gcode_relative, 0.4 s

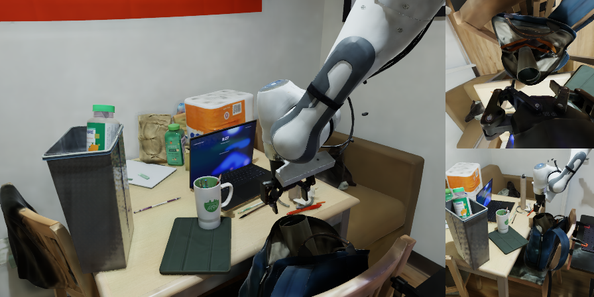R 468 -22 151, -1 -19 -98, 22 96 -19, 89. Camera -45 495 612, 79 -48 -37, -53 -85 -4

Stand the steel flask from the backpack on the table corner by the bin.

G91 G1 X-5.5 Y-8.0 Z-38.6 A-0.1 B0.0 C-0.6 S88.6
